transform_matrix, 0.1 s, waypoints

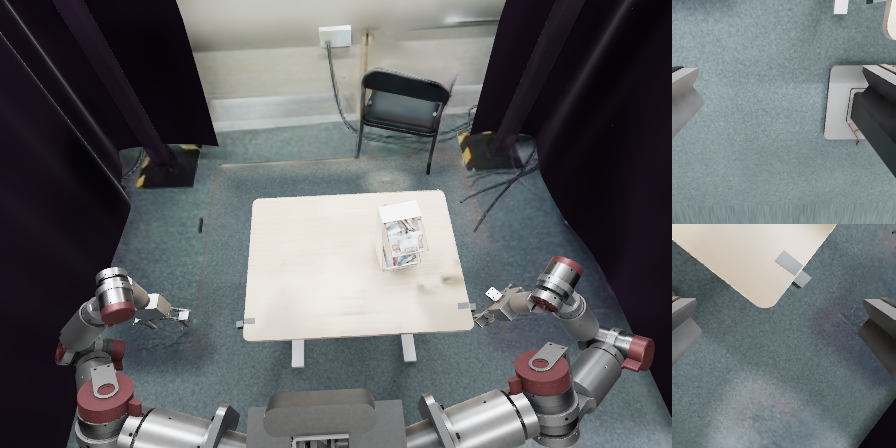R 323 -472 229, 31 1 -95, 61 -77 20, 82. L 318 466 219, 1 -2 -100, 2 -100 2, 82. Camera -84 -30 1398, 53 0 -85, -4 -100 -2
right matrix: 0.727 0.611 0.314 0.323 0.641 -0.767 0.007 -0.472 0.245 0.196 -0.949 0.229; gripper: 0.082
left matrix: 1.000 0.016 0.012 0.318 0.017 -1.000 -0.018 0.466 0.012 0.019 -1.000 0.219; gripper: 0.082

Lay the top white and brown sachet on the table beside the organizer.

right matrix: 0.758 0.542 0.362 0.356 0.576 -0.817 0.017 -0.444 0.305 0.195 -0.932 0.236
